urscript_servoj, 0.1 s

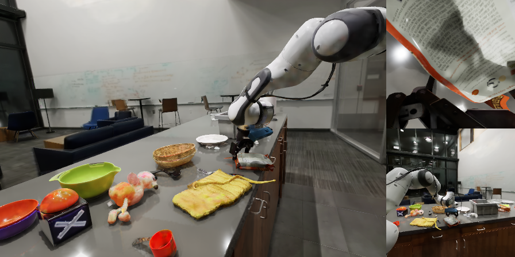R joints 10 41 -11 -94 15 146 -23, 739 8 16, 20 2 -98, -25 97 -3, 85. Camera -17 562 377, 90 -37 -21, -39 -92 -6
servoj([0.1695, 0.7078, -0.1847, -1.6405, 0.2561, 2.5397, -0.4061])
rq_move(0)

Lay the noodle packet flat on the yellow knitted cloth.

servoj([0.1789, 0.6674, -0.1919, -1.6987, 0.2699, 2.5493, -0.3832])
